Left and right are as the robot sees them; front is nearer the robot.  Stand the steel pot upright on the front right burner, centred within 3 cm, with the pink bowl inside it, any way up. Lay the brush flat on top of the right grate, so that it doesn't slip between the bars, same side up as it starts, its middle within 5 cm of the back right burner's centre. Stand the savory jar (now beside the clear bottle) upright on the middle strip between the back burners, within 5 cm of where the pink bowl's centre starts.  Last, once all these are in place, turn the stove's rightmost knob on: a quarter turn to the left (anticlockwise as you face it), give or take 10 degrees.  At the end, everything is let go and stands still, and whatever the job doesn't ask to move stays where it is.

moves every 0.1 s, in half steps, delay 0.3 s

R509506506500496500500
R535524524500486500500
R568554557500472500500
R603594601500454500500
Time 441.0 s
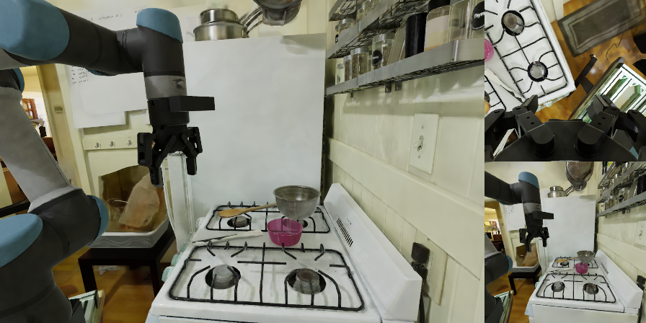C512 R465535367501600500449500414085

R626638653501438502500
R602622633501446502500
R596656675500438503500
R576688712500430503500
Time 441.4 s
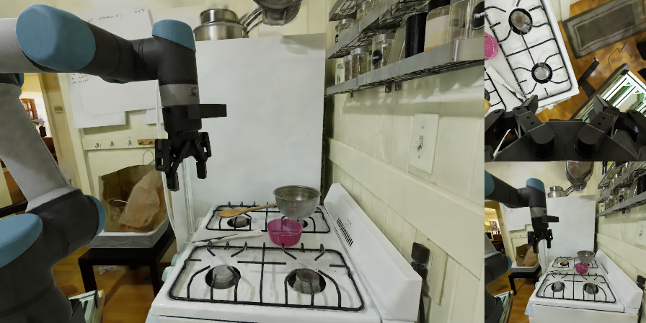C512 R472540373501600500458500409085

R552658677500444503500
R530686708500436503500
R510642656500454503500
R489666679500448503500
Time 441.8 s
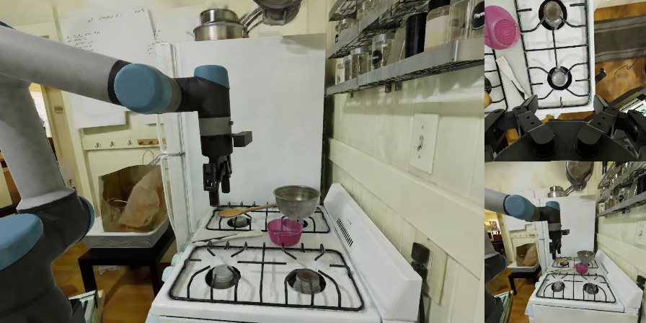C512 R486557393501600500483500401085

R468678684500446503500
R467644648498458501500
R455640639498460501500
R458610605498468501500
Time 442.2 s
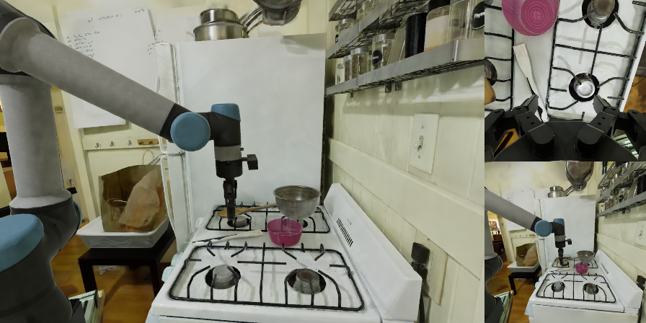C512 R489576415500600500506500400085

R466580572498478501500
R475552543500486503500
R482532523500492503500
R487518509
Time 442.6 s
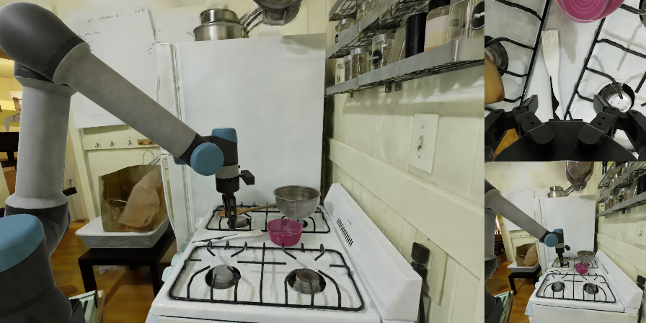C512 R485592432501600500523500403085

R491512504
R493508500
R493508500
R494506499
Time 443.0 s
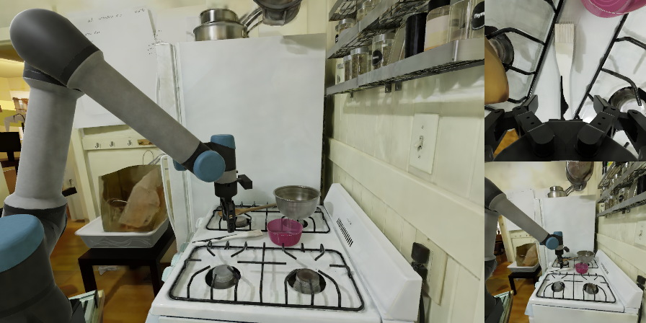C512 R483596436500600500527500404085

R497502500
hold
hold
hold
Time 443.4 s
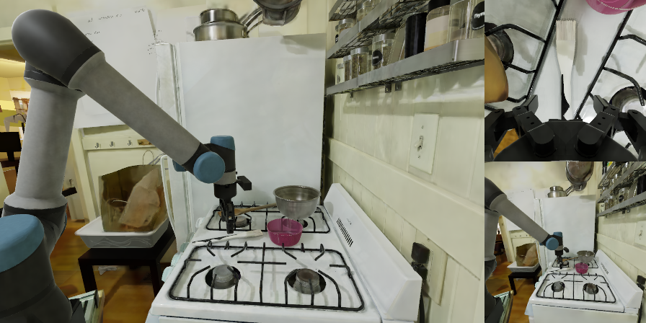C512 R482598436499600500527500404085

R502500499500500500460
R502502499502500499460
R502514499502500499460
R502526499
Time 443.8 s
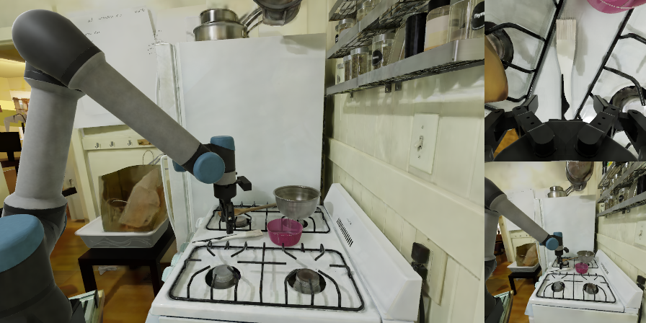C512 R482598436499600500527500404085

R502538499500500500460
R502544499500500500471
R502538499500500500485
R502528499499500498487
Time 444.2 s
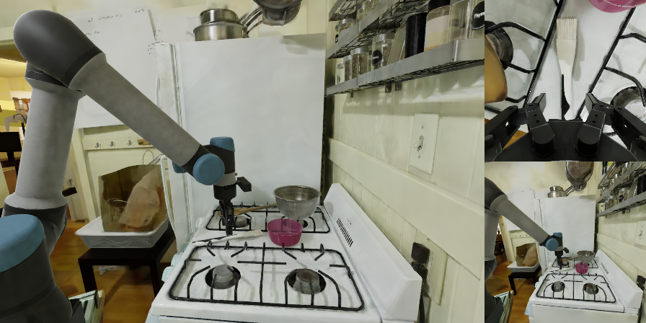C512 R482600436500600500528500404047

R502518499499500498493
R502510499
R502506499
R502504499
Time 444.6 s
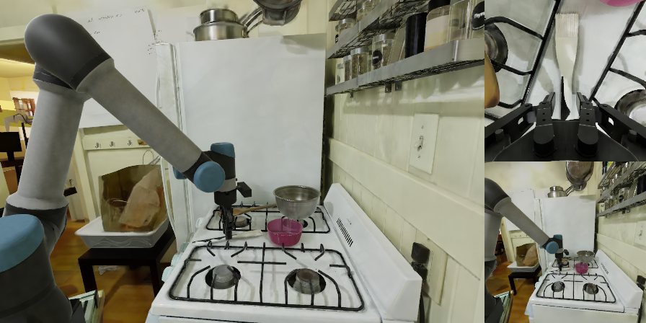C512 R482603436500600500528500404033

hold
R500502500500500500468
R500502500500500500468
R500500500500500500468
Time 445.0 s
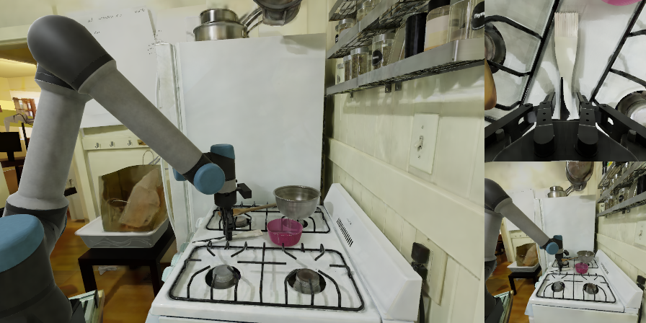C512 R482604436500600500528500404032

hold
R500500500500500500478
R499496498500500500481
R499496498500500500481
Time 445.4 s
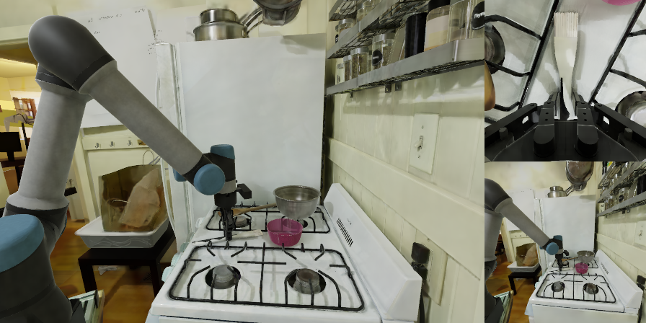C512 R483605436500600500528500404021

R499496498500500500481
R499496498
R499496498
R499496498
R500496500
R500494500
R501492502
R494472499
R490450497
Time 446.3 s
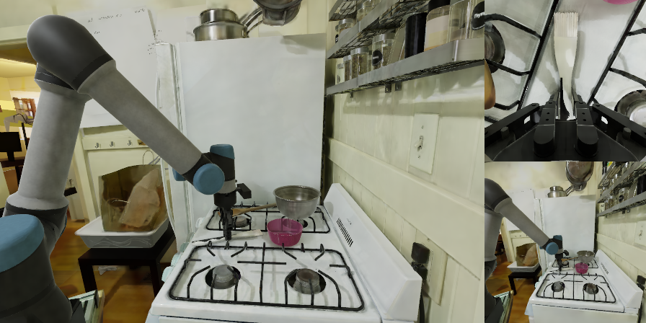C512 R482604436500600500528500404019

R491420494500502500490
R492396493500506500490
R501406492500520500490
R510422490502532499490
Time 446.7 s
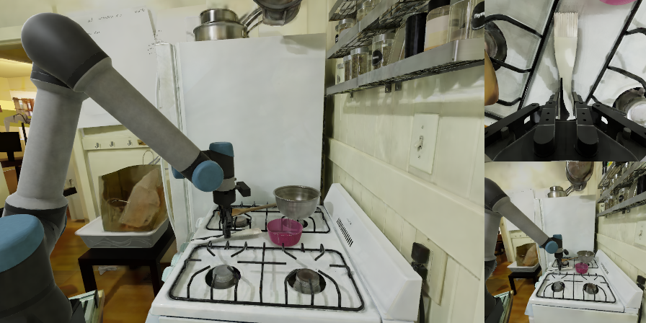C512 R481601436500600500528500404019

R521442487502544499490
R527456486502552499490
R531464485502556499490
R533468484500558500490
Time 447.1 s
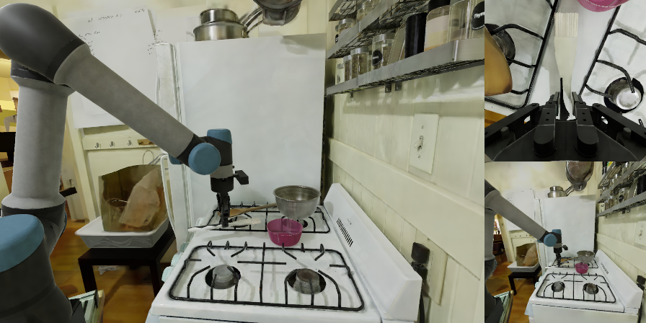C512 R481590434500600500519500402019

R528476487500544500490
R521482492500530500490
R515488497502516499490
R510492500502508499490
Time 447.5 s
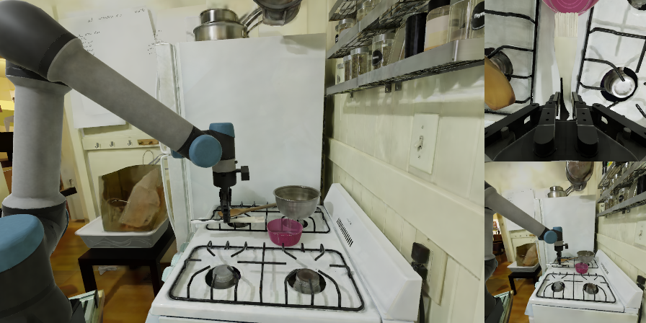C512 R483586433499600500499500400019

R508494501
R507496502
R506498501
R504498502
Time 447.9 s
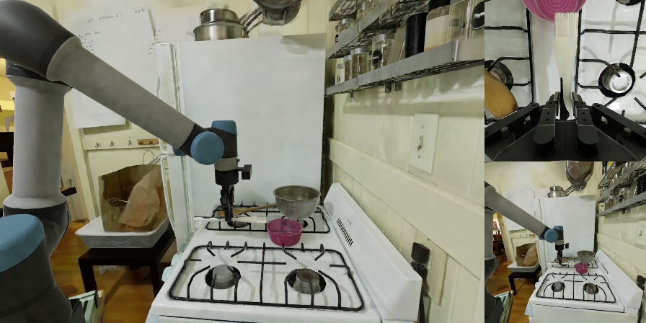C512 R485585432499600500490500401019

hold
hold
hold
hold
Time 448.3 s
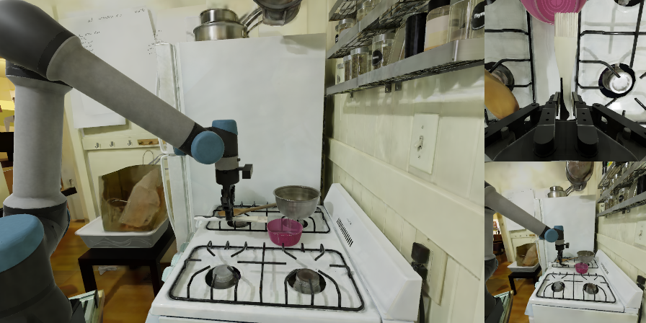C512 R485585432500600500489500401019

hold
R532504486
R613512452
R715526395
R699524400
R753538348
R691534375
R707544342
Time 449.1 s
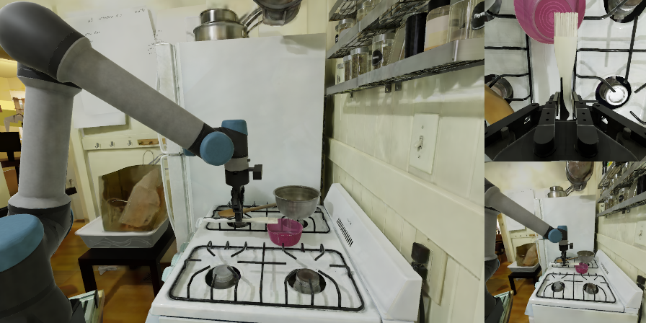C512 R497585427500600501489501401019

R675542350
R630534383
R584524419
R543516454
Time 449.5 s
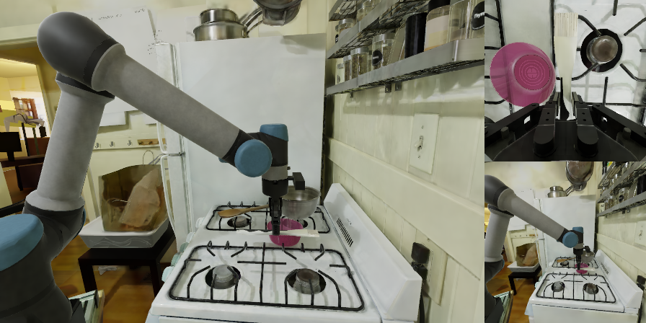C512 R524589411500600500489501401019

R520510476
R507508490
R501506494
R500504497
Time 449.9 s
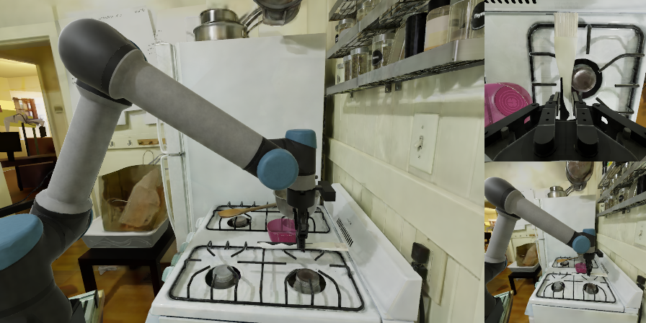C512 R537592400500600500489500401019

hold
hold
hold
hold
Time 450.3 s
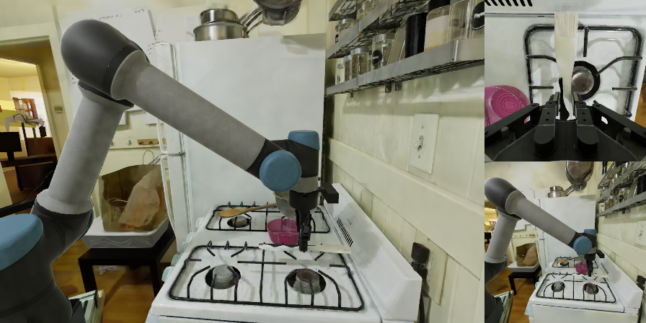C512 R537593399500600500489500401019

hold
R498512501
R498524501
R498532501
R498528501500500500514
R498520501500500500514
R498514501500500500514
